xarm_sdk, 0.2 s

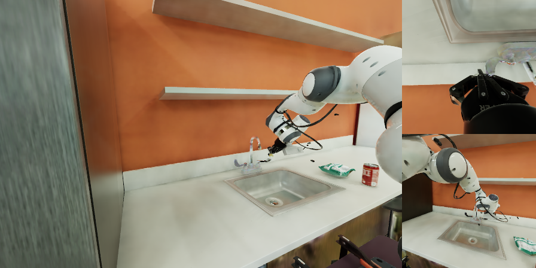R 774 -372 209, 69 -1 -72, 1 100 0, 0. Camera -49 456 513, 92 -37 -13, -38 -93 -4
arm.set_servo_cartesian([773.8, -371.6, 208.9, -179.8, 43.8, 179.3])
arm.set_gripper_position(0)

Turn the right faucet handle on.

arm.set_servo_cartesian([724.1, -342.6, 208.1, -180.4, 41.9, 180.0])
